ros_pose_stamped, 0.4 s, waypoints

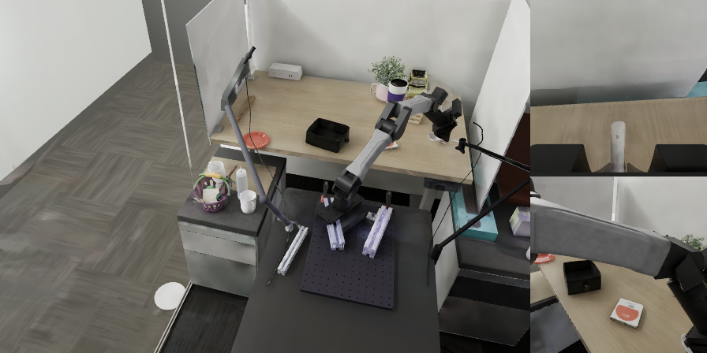R -57 -613 297, -60 -50 -62, -55 82 -13, 15. Camera -665 928 1354, 58 -48 -66, -65 -76 -1
pose: {position: {x: -0.0568, y: -0.6128, z: 0.2968}, orientation: {x: 0.234, y: -0.870, z: 0.182, w: 0.394}}
gripper: {position: 0.0150}

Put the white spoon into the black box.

pose: {position: {x: -0.0364, y: -0.5957, z: 0.3020}, orientation: {x: 0.295, y: -0.851, z: 0.199, w: 0.386}}
gripper: {position: 0.0000}
